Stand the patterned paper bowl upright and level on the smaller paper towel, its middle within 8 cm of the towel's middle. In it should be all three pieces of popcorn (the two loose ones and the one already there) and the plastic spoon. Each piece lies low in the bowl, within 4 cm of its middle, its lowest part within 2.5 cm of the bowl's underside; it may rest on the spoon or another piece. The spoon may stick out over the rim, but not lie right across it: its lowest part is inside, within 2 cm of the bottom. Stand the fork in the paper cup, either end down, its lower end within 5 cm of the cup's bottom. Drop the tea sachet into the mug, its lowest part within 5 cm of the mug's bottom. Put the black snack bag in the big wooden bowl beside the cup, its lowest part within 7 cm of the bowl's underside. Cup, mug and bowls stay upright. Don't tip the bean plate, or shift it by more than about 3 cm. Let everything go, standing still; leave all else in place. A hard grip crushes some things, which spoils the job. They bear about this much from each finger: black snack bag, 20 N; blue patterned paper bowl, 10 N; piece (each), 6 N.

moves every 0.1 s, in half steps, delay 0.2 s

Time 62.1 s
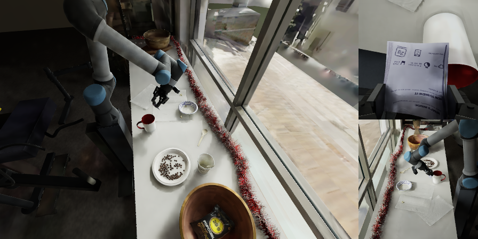C551 R457669415438569464549499413054

R468494456498516508490
R490498490
hold
hold
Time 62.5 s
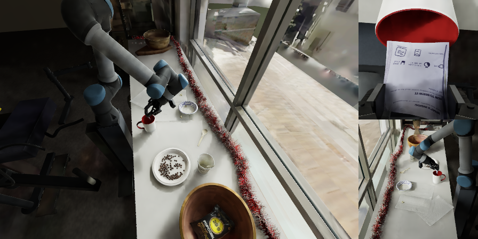C551 R448667398425561475532500405054

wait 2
R497512499
R497524499
R497534499
R499534498
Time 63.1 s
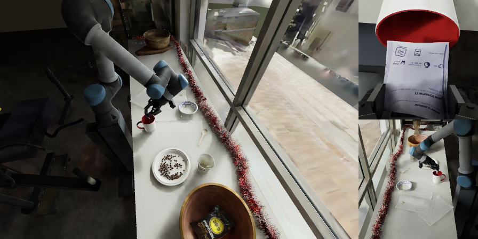C551 R448668398425561475531500405054

R499534498
R499532498
R497530499
R497526499
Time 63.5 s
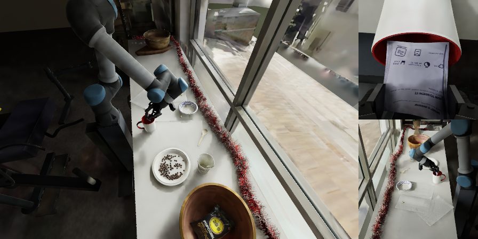C551 R448674398425562475531500405054

R498518501
R500514500
R499516498
R499512498
